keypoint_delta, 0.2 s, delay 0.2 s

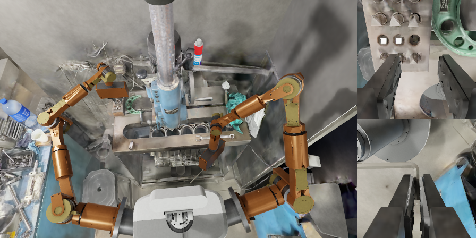R 152 1030 301, 1 97 -23, 66 16 73, 3. L -371 969 668, 0 100 0, 100 0 8, 24. Camera 1084, -1 87 49, 100 1 0

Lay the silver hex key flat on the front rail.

R494504477499500505492499499 L500500500505500500496500500
